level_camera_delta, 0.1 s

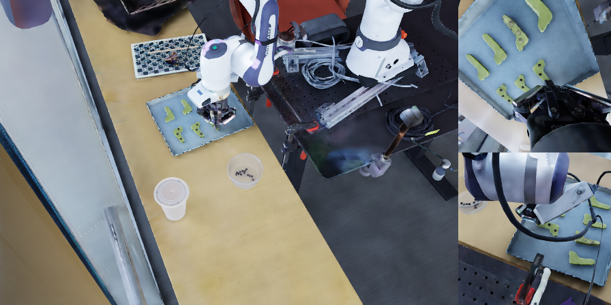R -40 1213 972, 1 100 -1, 99 -1 -14, 6. Camera 1241, 0 82 58, 100 0 0

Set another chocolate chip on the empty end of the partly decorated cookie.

R498497502501497501494
